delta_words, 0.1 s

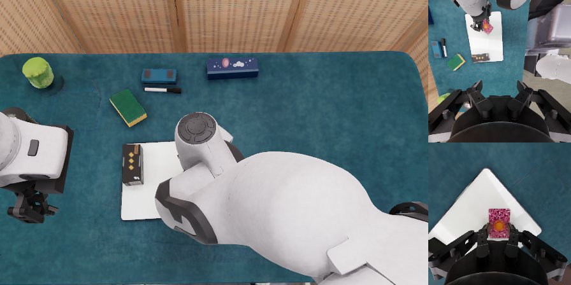R -28 825 222, -1 100 -1, 77 0 -64, 43. L -276 542 133, 0 100 0, 0 0 -100, 85. Camera 857, 1 93 37, 100 -1 0

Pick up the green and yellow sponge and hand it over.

R up 1 close 1
